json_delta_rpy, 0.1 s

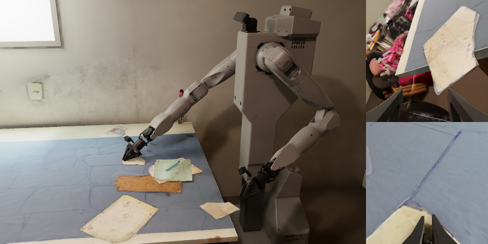R 809 0 15, 72 44 -53, 51 -86 -2, 8. L 235 521 51, 80 50 -34, 13 -69 -71, 50. Base. Head 0 60. Camera 650 1762 884, -10 -93 -34, -99 11 0

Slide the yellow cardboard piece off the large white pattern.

{"right": {"position": {"x": -4.0, "y": -14.9, "z": -0.3}, "rotation": {"roll": -0.2, "pitch": -0.4, "yaw": -1.2}}, "left": {"grip": 0.56}}
